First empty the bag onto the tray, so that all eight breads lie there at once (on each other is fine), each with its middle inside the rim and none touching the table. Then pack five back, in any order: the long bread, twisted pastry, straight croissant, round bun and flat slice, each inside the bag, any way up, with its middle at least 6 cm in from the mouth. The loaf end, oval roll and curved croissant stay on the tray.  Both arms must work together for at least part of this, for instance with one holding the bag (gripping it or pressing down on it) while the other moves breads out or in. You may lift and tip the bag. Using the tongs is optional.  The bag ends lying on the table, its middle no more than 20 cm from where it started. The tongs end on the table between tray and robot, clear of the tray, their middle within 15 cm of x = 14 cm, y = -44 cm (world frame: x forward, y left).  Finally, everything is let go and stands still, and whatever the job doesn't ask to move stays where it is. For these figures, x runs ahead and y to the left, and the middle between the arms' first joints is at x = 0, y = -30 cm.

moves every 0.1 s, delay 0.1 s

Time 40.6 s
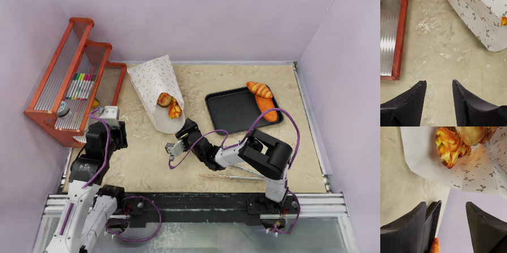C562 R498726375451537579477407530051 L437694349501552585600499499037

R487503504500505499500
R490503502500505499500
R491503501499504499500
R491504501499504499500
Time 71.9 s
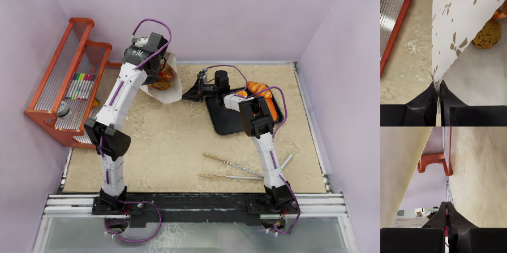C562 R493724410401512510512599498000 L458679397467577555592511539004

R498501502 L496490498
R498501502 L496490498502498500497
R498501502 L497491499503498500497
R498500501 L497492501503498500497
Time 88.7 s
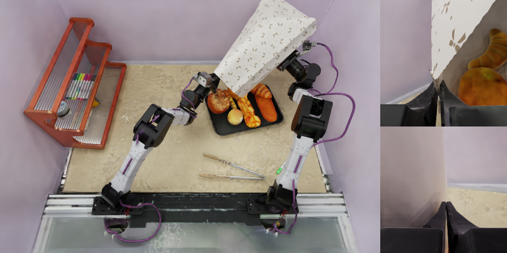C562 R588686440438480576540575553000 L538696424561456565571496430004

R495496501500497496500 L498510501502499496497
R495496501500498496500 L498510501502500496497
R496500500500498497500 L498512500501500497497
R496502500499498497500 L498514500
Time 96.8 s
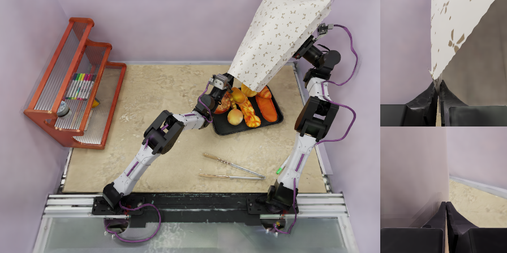C562 R598672440427480565537569562000 L551687419548448570579492440004

R508516502 L509514498
R509518502499501503500 L511516497
R510518502499501503500 L511517497
R509517502499501503500 L510516498
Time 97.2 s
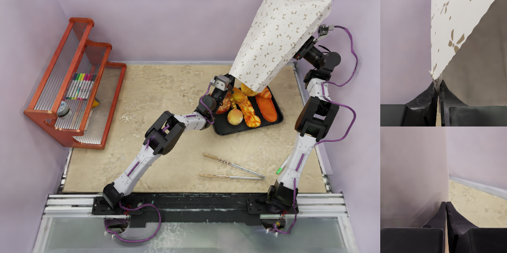C562 R599673440427479565537569563000 L552688419547448571580492441004

R507514502 L509514498
R506510502 L507511498
R505508502 L507509498
R505508502 L506509498
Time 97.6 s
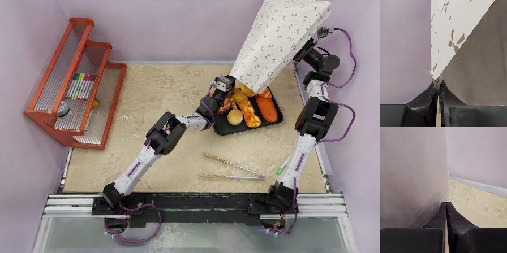C562 R600675440427479565536569563000 L553689418547449572581492441004

R505509502 L506509498
R505508502 L506509498
R504507502 L505508498
R503504502 L504505498
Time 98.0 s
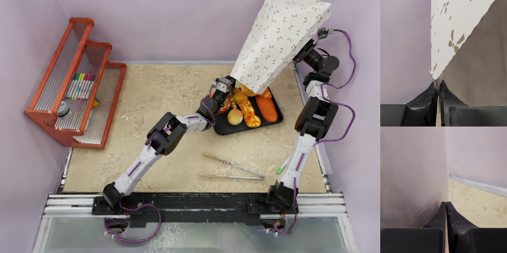C562 R600677440427479565536570562000 L553691419547448571581493442004

R502500501 L503502497
R502498501 L503501498
R502498501 L502501498
R502498501 L502501498
R501498501 L502501498
R501498501 L502501498
R501498501 L502501498
R501498501 L502501499
L502501499
L502501499
L502501499
L502500499
L502500499
L501498499
L501496499
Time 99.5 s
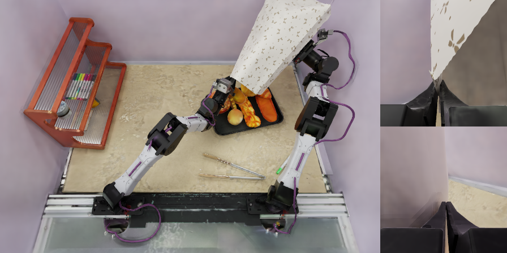C562 R601677440428479566536570562000 L553691419548448571581494442004

L501490499
L501484499
L500475498499500500497
L498466497
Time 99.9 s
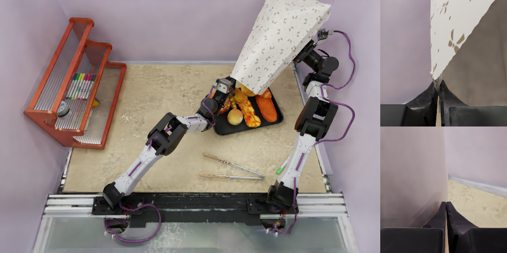C562 R601677440428479566536570562000 L554691418548448571581494441004

L492456491498497502497
R498500499 L484450486497495503497
R497500498 L474447479495493504497
R497500498 L466444476495490503497
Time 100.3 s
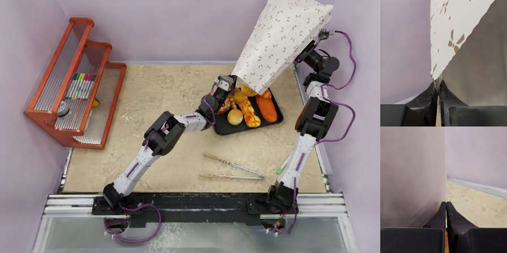C562 R602677441429478567536570561000 L553687415552458574581498442004

R497500499 L465446480496490499497
R497500499 L458444482497487498497
R497500499 L451442483497486496497
R497500499 L448444484497485496497
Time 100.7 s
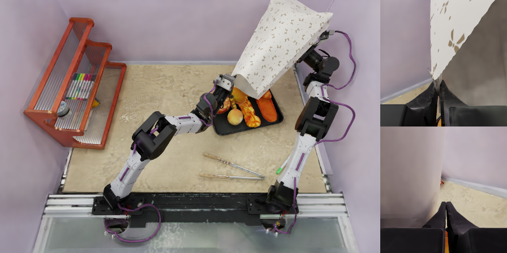C562 R601677441429478567536570561000 L548683408553471580584502445004

R496500495500500497514 L443443484497484495497
R496500492500501495510 L440445485496483495497
R496500490500501495509 L444451485497484494497
R492498483500503491524 L442455486496484494497
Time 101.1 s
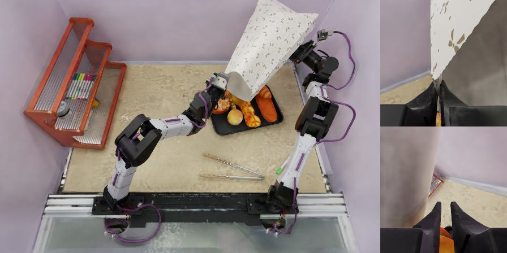C562 R600678439428480567537570561011 L536678402547483587588505454004

R489499476500504487525 L441458486496484494497
R488502474499505485519 L442464487496484494497
R486500472500505482531 L440465488496484494497
R486504472500506481530 L437467489496483493497
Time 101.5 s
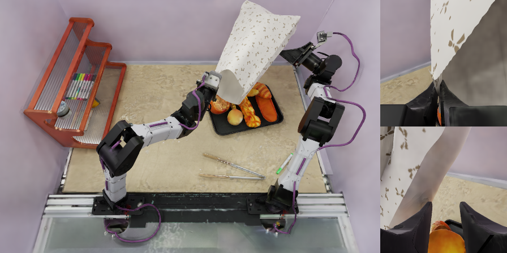C562 R597674432429488570547565559043 L525675397540492591592508461004

R487513473498506482522 L439470490496484493497
R488518474496507482530 L437471490495483492497
R489521475495507482529 L435471492495482492497
R490523476494508483521 L435473495495482492497
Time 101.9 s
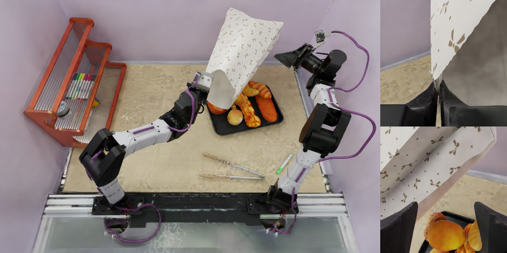C562 R591672423431499573560555558092 L514675392533504594594510467004

R488523473493507481500 L433475495495481492497
R487523471493507480500 L433477494494481492497
R489523474493506482500 L440480495495482492497
R487524471492506481500 L439480495494481493497
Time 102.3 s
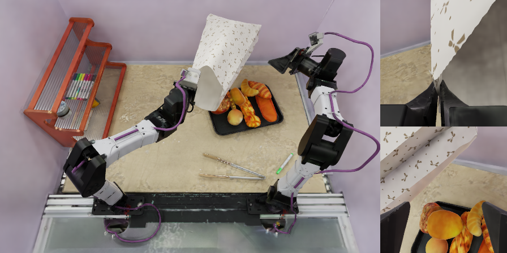C562 R586671415437512576572544553093 L500674390523515596596511475004

R486526469490506479500 L439480495493480493497
R490527475490505483500 L448478498496482493497
R488525471490505481500 L447469499496480492497
R489526468490506479500 L447461500497479491497
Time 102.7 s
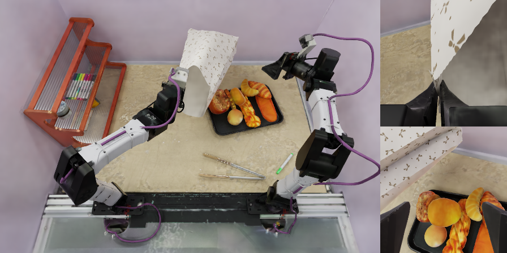C562 R581671408444524579581532548093 L488679387513531594597514482004

R488527462489508476500 L443458501496477490497
R488523457490508474500 L440459501495475491497
R493521456492509473500 L442462500492475492497
R497523457492510472500 L446466500490475493497
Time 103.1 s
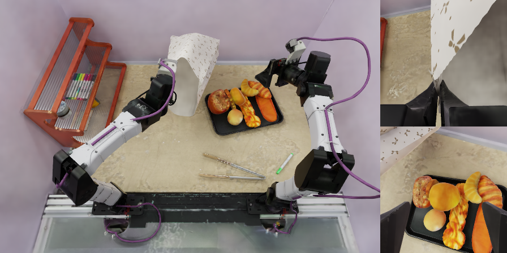C562 R574671397455539581589515542093 L476674386500544590599513494004

R503527470491508479500 L449474501488475494497
R508528484492506486500 L452483500485476495497
R513529495492505492500 L456490500485478495497
R512528499493504495500 L459491501486479494497
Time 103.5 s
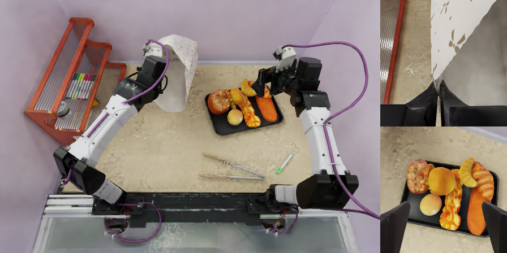C562 R572671390466547582593501537093 L465670387485561578599514508004

R508524499494502497500 L465494503487481493497
R506521500495501498500 L470496505488483493497
R504518500495500499500 L477499508490485494497
R503512501497500500500 L482500509493487494497
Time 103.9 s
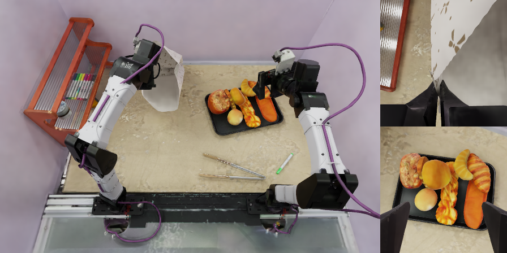C562 R573675389469550581593500536093 L458674388478577561598514517004

R502507502 L485498510496489495497
R502504501 L487492508501490496497
L487496507501491497497
L487500507501492499497
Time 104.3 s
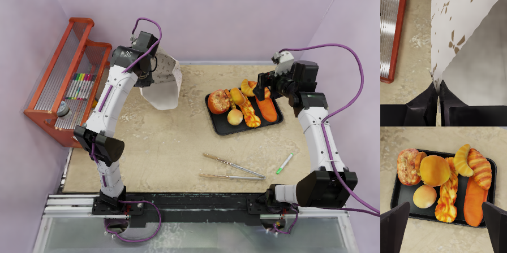C562 R574677389469552580593501535093 L457675390479581554597512520004

R499499501 L487502508500492499497
R498499501 L487505509499493500497
R498499501 L487507510498492500497
R498499501 L487507509498493501497
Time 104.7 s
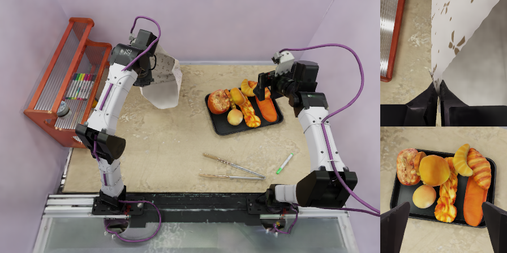C562 R574678389469552580593501535093 L457675391479582553597511522004

R498498500 L487506506499494501497
R499498500 L487505504499494501497
L487504503500495501497
L487504502500495502497
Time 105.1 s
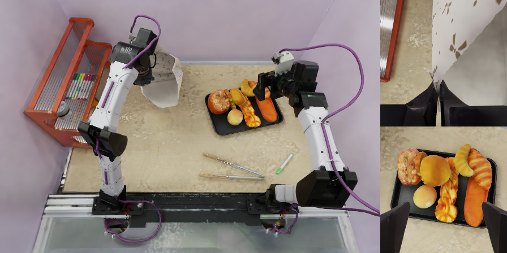C562 R574678389469552579593501536093 L457676393479583552597510523004

L487504503500494502497
L488504502500495502497
L489503502500496502497
L490503502500496502497
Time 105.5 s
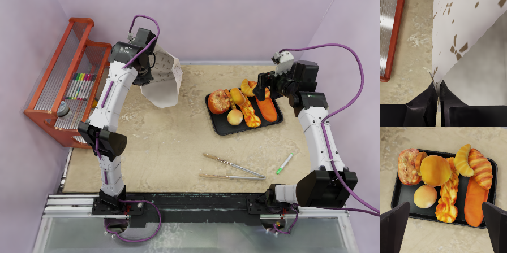C562 R574678389469552579593501536093 L455676393478583551596510524004

L493501501500497502497
L496499501
L497498501
L497498501
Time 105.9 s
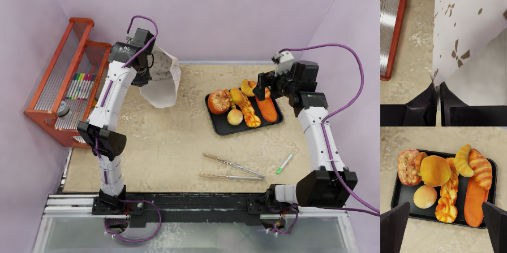C562 R574677389469552580593501536093 L454677393477584550596511526004

L498498501
L498498501
L499497501
L499497501
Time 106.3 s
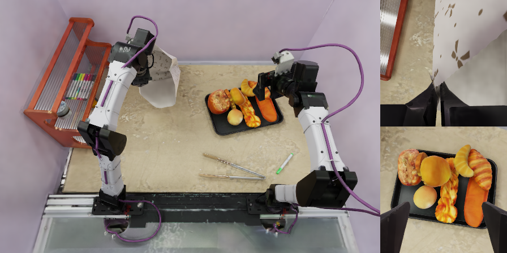C562 R574677389469552580593501536093 L454677393476583550596511527004

L499497501
L500497501
L500497500
L500497500
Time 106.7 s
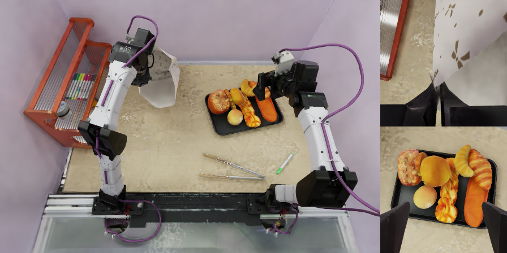C562 R574677389469552580593501536093 L453677393476583550595512527004

R497505497499502499500 L500497500
R495510494498503499500 L500497499
R489523489496506499493 L500498499
R484530484495509499493 L500498500
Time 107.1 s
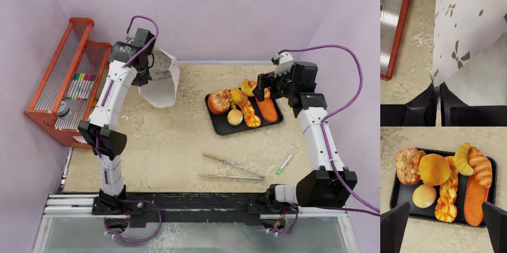C562 R574681388470554579594501535092 L453677393475583550595512527004

R484527485496510499495 L500498499
R486527489498511498500 L500498499
R489528494499513498500 L500498499
R489532495499514499500 L500498499
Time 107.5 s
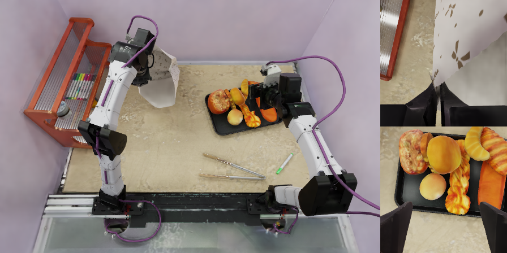C562 R567692383475559577595502530087 L453677393475583550595512527004

R488535496499514499500 L500498499
R489533498500515499500 L500498499
R489529500501514499500 L500498499
R493519503501512499500 L500498499
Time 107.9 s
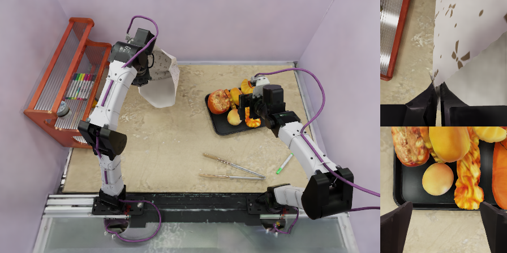C562 R562705379483563576598501522087 L453677393475583550595512527004

R495517504501512500500 L501498499
R497518505500511499500
R496521502499510499500
R496521501498508499500
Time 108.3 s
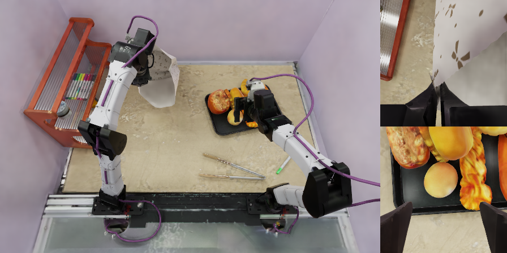C562 R560710380488563577599501514087 L453677393475583550595512527004

R497517501499507499500
R498513501500507499500
R497512501500506499500
R497512500499506498500
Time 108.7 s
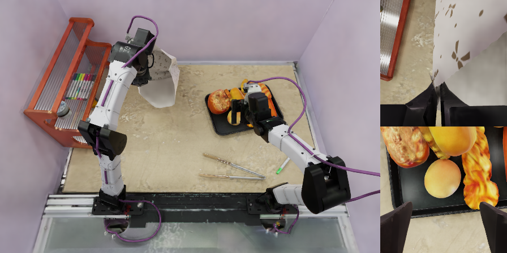C562 R558714380491564577599501511087 L453677393475583550595512527004

R498513500499505498500
R498513500498505498500
R500511499499505498500
R500508499499504498500
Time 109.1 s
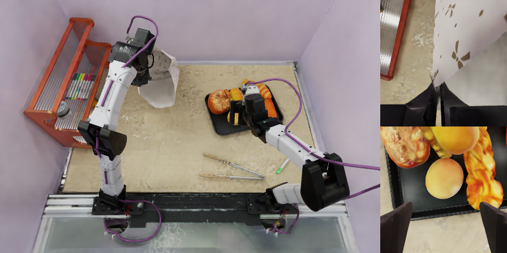C562 R558716380493564576600501508087 L453677393475583550595513527004

R501505499500503499500
R501505499499503499500
R501505499499503499500
R501505499499503498500
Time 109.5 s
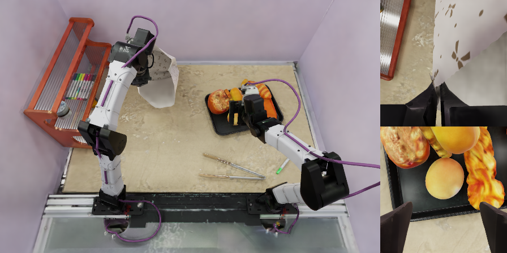C562 R557716380494564577600501507087 L453677393475583550595513527004

R501504499
R500504499
R501502499
hold
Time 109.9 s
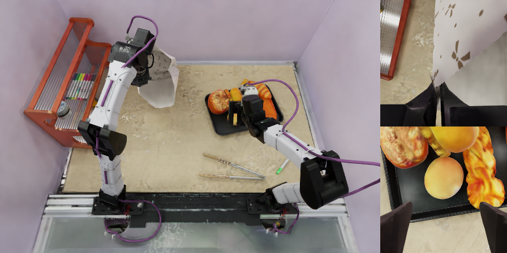C562 R557717380496564576600499505087 L453677393475583550595513527004

hold
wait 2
R499505502
R499510504500498500500
R498522510
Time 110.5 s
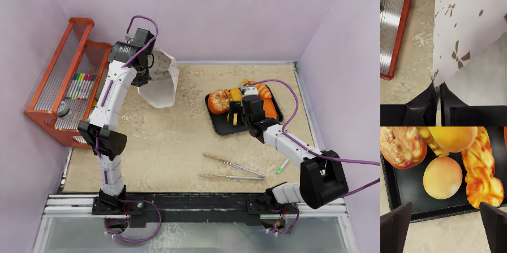C562 R558718380497565576600499505087 L453677393475583550595513527004

R496531515501497501500
R495532519501496501500
R494529521503495502500
R496519522505496502500
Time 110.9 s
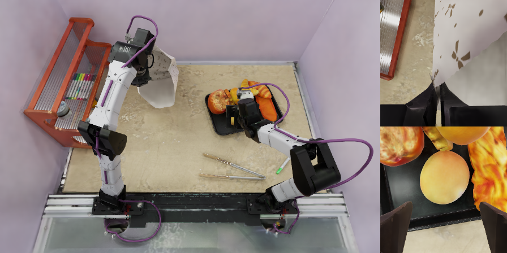C562 R556731382497569573600498506087 L453677393475583550595513527004

R497513522506497502500
R498509520505497502500
R499508518505497502500
R500505515504497501500
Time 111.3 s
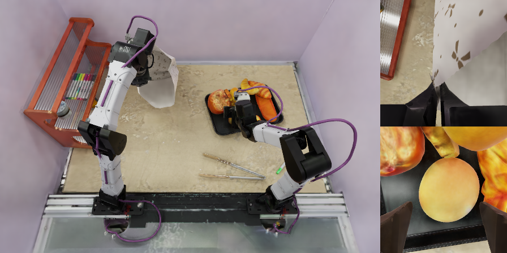C562 R555737386495567574600499507087 L453677393475583550595513527004

R501502512504497501500
R501498509503498501460
R501497507503498501460
R502497506502498500460
